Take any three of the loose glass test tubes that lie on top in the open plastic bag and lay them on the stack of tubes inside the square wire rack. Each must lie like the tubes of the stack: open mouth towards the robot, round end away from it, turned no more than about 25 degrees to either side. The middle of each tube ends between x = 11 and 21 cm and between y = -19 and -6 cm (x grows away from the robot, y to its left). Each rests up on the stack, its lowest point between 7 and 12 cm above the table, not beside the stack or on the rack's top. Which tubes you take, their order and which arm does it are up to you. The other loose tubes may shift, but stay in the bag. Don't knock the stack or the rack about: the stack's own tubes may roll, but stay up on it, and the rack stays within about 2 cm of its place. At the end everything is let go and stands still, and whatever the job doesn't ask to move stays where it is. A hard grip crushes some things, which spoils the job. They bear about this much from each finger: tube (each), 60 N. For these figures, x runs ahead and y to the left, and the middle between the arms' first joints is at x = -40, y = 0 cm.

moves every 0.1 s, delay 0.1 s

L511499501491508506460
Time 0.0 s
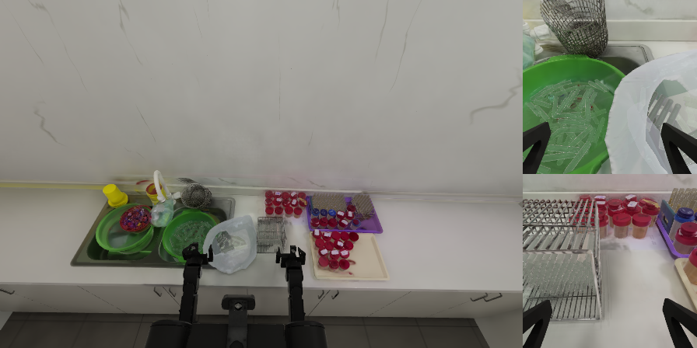C546 R546778381498537593600501501099e558789265 L431778384499537593600501501099e420789269

L522497503483517511460
L526483509484522514460
L522478511485521516463
L525485509483521515479
L525489508482521514493
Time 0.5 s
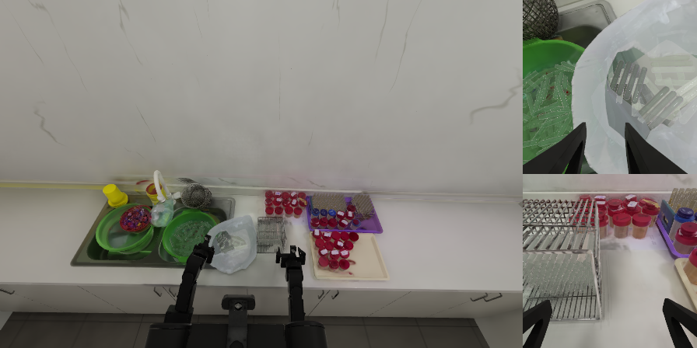C546 R546778381498537593600501501099e558789265 L444778383516568572593514466030e409783286

L522493510481520515500
L520495510481519516500e434427579
L520496510481520516500
L505501508481522525500e446382586
L507502512482520522500e487398574
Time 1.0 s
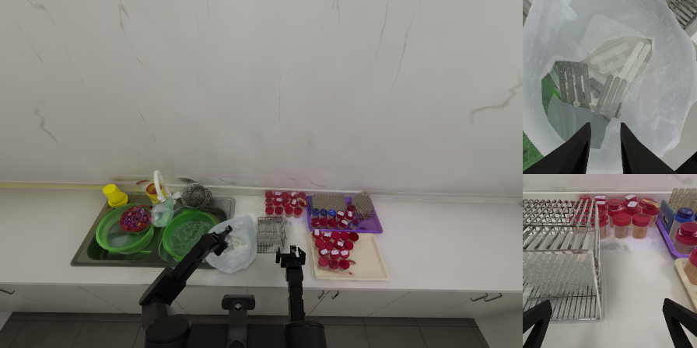C546 R546778381498537593600501501099e558789265 L461774383522592533567511427026e392757321

L511504510481519519500
L507511510483516517500
L510513512485513513500e534452538
L510529510492506508500e528477524
L504541514501499505500
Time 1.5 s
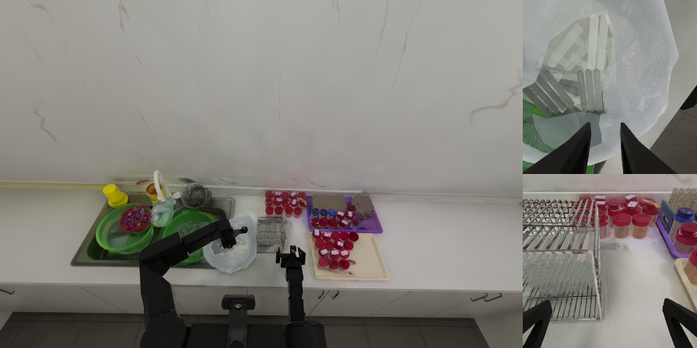C546 R546778381498537593600501501099e558789265 L469778384503600499537498407026e396723347

L500544503
L498544498497499502500
L499523501e508497505
L499507504e505490505
L497497506
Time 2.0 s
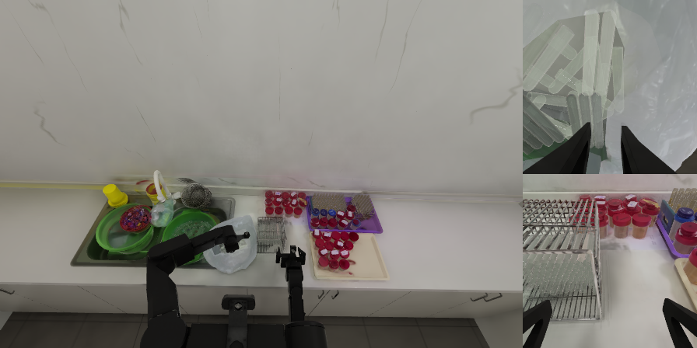C546 R546778381498537593600501501099e558789265 L470795384501600497538497408026e402725349

L499495508
L499497506
L499497506
L500497505
L501498503
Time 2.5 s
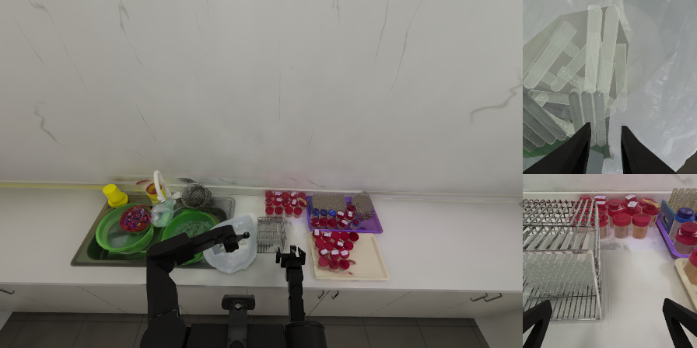C546 R546778381498537593600501501099e558789265 L469795385500600498538498408026e402723350

L502498501
L501499501
hold
hold
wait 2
R493500491501501500460 L500511500501499500492
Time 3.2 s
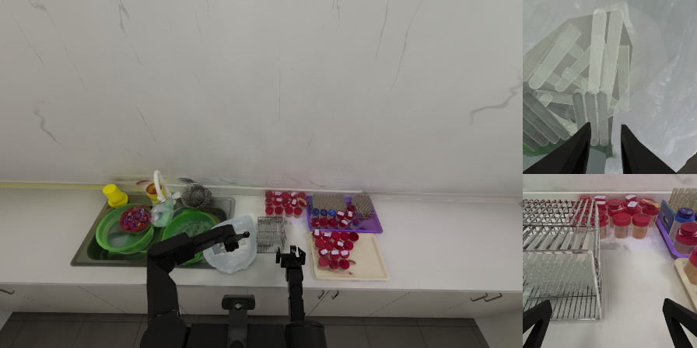C546 R546778381498537593600501501099e557789264 L469794386500600498538499408026e403723350

R485500481503503500460 L499522500500497500492
R468501467504504501460 L499528496498498500495
R457501458504505501463 L499531493e508506502
R447498465505505502479 L498521492e506498503
R444496474506505502494e461497478 L496511493498500502500
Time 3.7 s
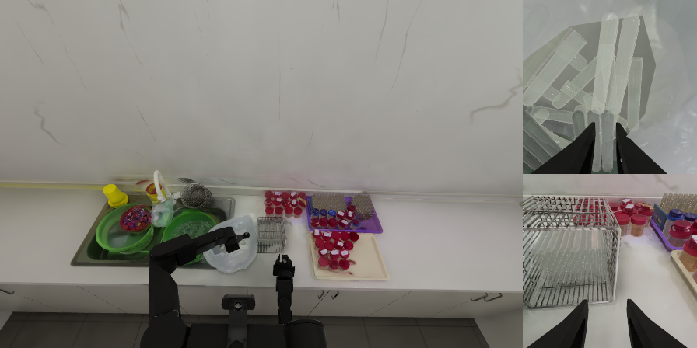C546 R535778370509531595600497492030e545790254 L470801388502600501540500408018e405725350

R462497488503502503500e490499495 L497509493498500502489e502500501
R460503489502500500500 L497509493498500502489
R480505492e496500498 L497509492497501501500e501502500
R479513493496498504500e506501502 L498509492e500503499
R493508499498498500500e519502508 L497509493e500503499
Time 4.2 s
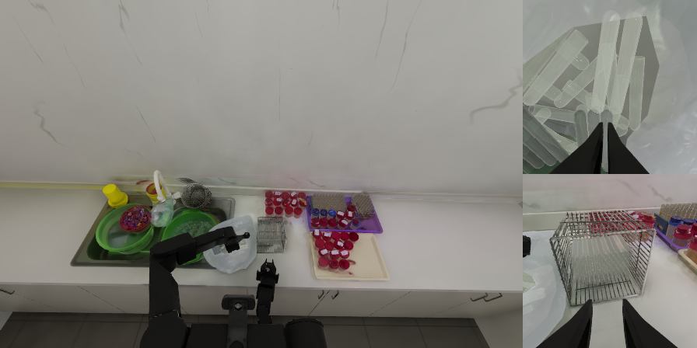C546 R519775364514523596599501485026e534789249 L470801388501600501540501408004e405723351

R479504494501502498500 L497508494
R474501497e494501506 L497508494e500503499
R478506498499498503500e503502510 L497508494e500503499
R496506501e518503512 L497508494e500503499
R479502497502502497500 L497497494
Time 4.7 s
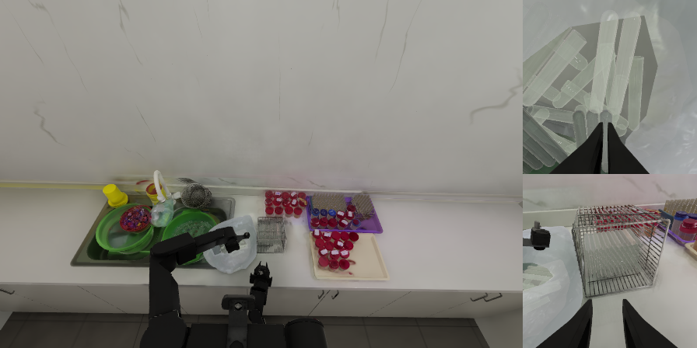C546 R513776361516523596599501483026e536789251 L470801388501600501540501408004e405723351

R474500497502501498500e492502511 L497497494e497498499
R476507498498498503500e500502514 L498498497e497498499
R496504502e517503516 L500498498e498498500
R480501498503502498500 L499487498
R475500497503501499500e490501512 L499487498e495493500
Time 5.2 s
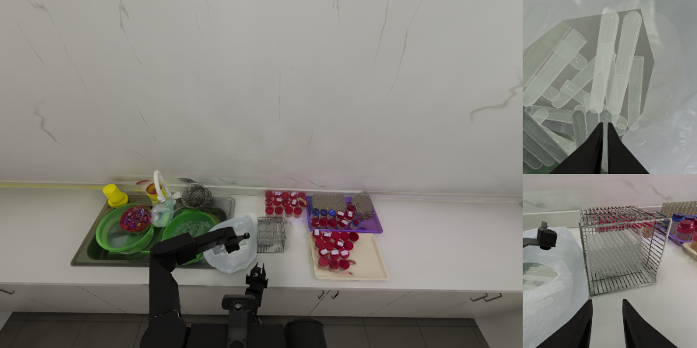C546 R508775359521519596598500478026e538790255 L469801386500600499541499409004e405723351

R477506498498498502500e498502515 L501490500e496495500
R495502503e514503518 L498491504e496495499
R480500499503502497500 L500470503
R475501497502501498500e488501513 L500470503e492486500
R477507498e495501516 L502477506504501498500e493489500
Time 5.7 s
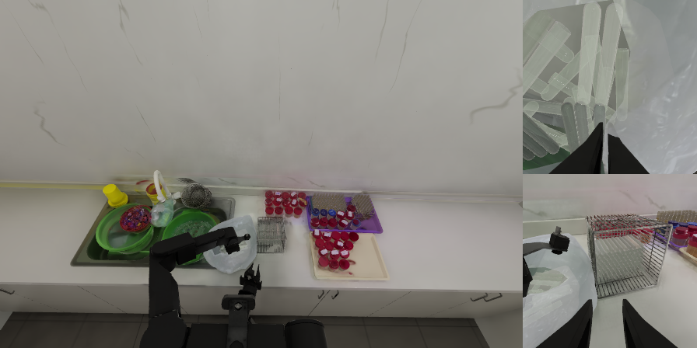C546 R500775357524516596597500475026e535791260 L470798384498600496540497408004e405722351

R473500498503501498500 L502469503
R479501509504503497500 L511463498501487499500
R476506519e488499533 L523460499503476497500
R492501518e504501535 L535469492503474497500e518485510
R497496511503499498500 L545476486502474497500e531484515
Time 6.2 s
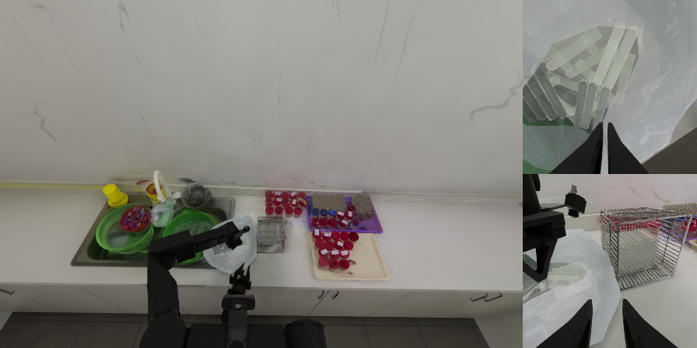C546 R491776360527515595596502473026e528791267 L473787384498600497566499425004e406719352

R499504500 L547478486503477499500
R498506499e509500512 L546483485501475498500
R499505499e511500515 L540486487501476498500e539494511
R498501503501498496500 L539490487501480497500e539493509
R500500502 L521491495502490500500
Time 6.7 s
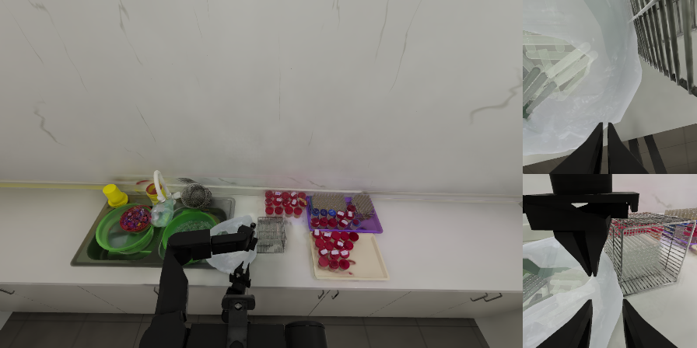C546 R491776361526514595596501473026e531791274 L492782378499600497595500469004e423716358

L510490501
L501492505
L499492505
L499492505
L499492505
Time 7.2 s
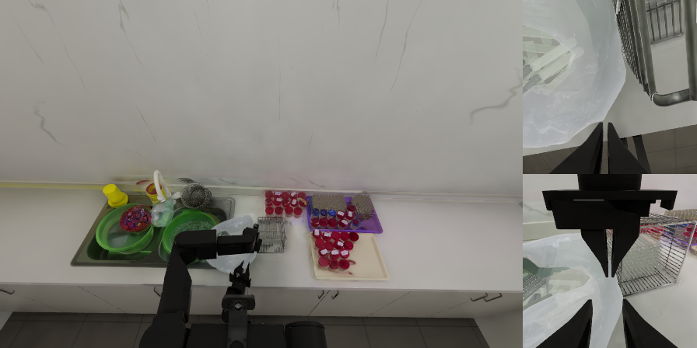C546 R491776361527514595596500473026e532791275 L496781376499600498596500473004e429716359

L500495503
L500498501
hold
L501498500
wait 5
L489502504500511500523
L478503507500521500523
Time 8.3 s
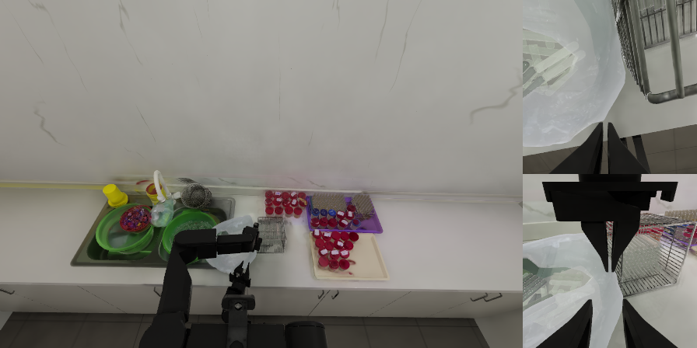C546 R491776361527514595596500473026e532791275 L497779377500600499595499468009e427714359

L462506512501522501513
L459508511501523502500e466478494
L462508509501524502500e472475495
L462505511501526503500
L461509513501524502500
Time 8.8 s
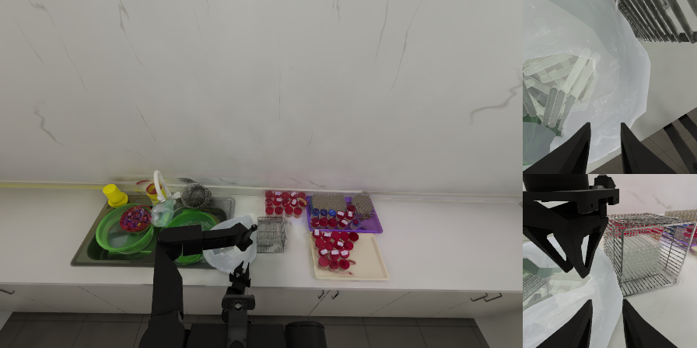C546 R491776361527514595596500473026e532791275 L484780381502600498569498428026e414706357

L460513514501522502500
L465519513500516502500
L472524513501510503500
L482529507500504503500e502508500
L487532502
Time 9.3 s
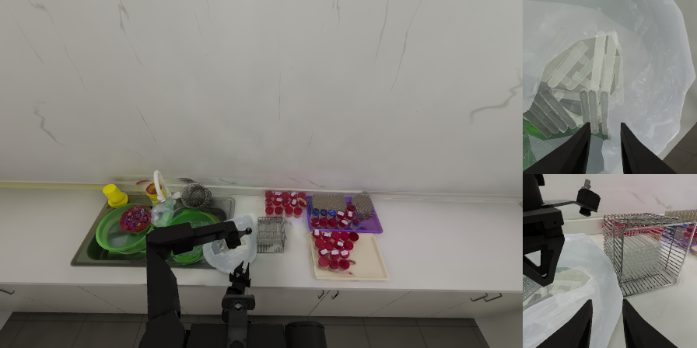C546 R491776361527514595596500473026e532791275 L472786386502600500539500408026e407704355

L492525498
L494515497
L498506498
L499505499
L499505499
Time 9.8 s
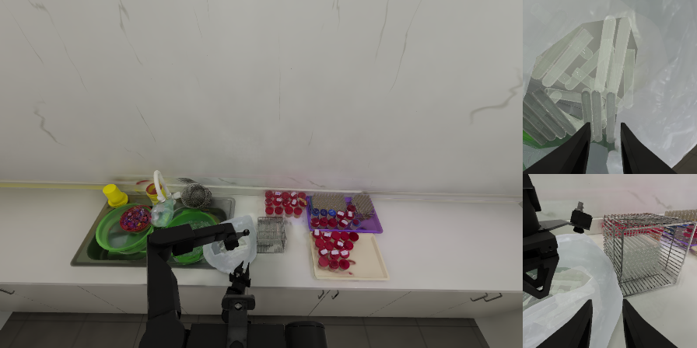C546 R491776361527514595596500473026e532791275 L469792387500600499541499409026e407706355

L500505498
L501504498
L501502498
hold
hold
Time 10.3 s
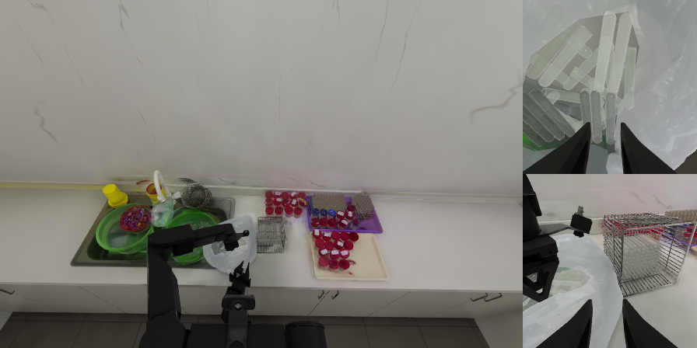C546 R491776361527514595596500473026e532791275 L469793386500600499541499409026e408707355

hold
L500509496500501500490
L499519493500502500490
L499522491499501500494
L499518495
L500512500
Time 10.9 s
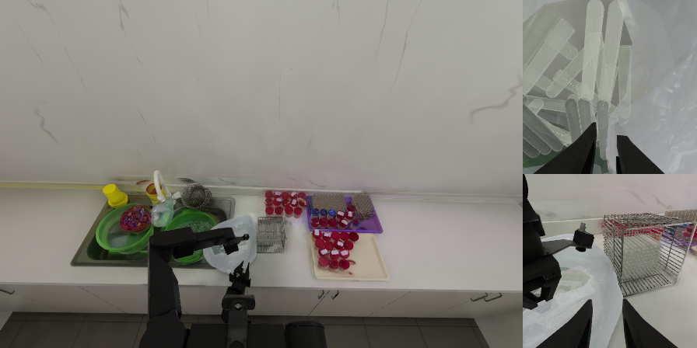C546 R491776361527514595596500473026e532791275 L469800384500600499539499408016e408710355

L499512502
L499508501
L498504500
L500500501500500500491
L500499501500500500491
